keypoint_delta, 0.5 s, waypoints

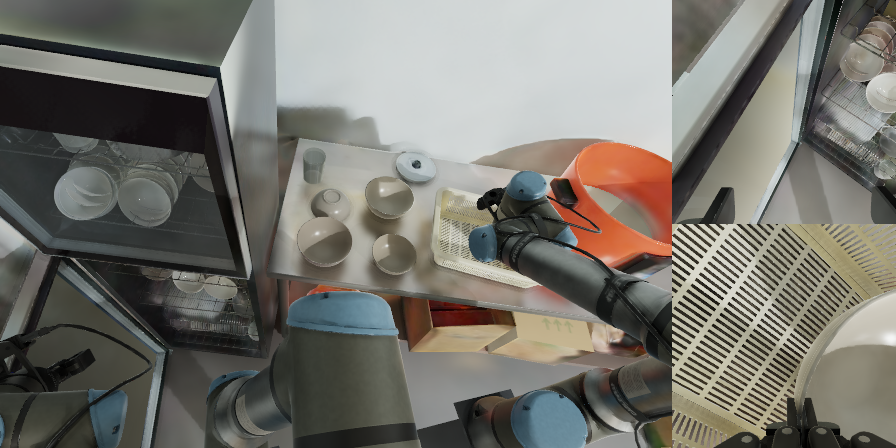R 577 837 541, 29 95 12, 87 -31 39, 4. L -466 766 147, -29 85 44, 84 0 55, 88. Camera 939, 9 82 57, 99 -10 0

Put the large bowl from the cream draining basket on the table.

R342412468488499517468503529 L500500500504500502496500498
